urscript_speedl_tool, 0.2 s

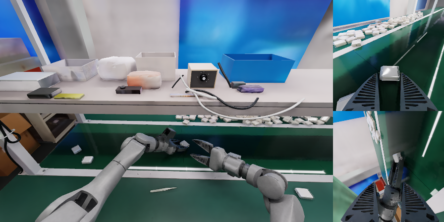R 142 546 489, -62 29 72, -10 89 -45, 70. L 93 642 599, 64 58 50, 62 0 -79, 57. Base. Camera 658, 0 54 84, 100 1 0

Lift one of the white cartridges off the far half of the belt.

speedl(in_tool([0.000, 0.000, 0.000, 0.00, 0.00, 0.00]), a=5) # right
rq_move(105) # right
speedl(in_tool([0.000, 0.002, 0.008, 0.00, 0.00, 0.00]), a=5) # left
rq_move(155) # left
set_base([0.000, 0.000, 0.00])
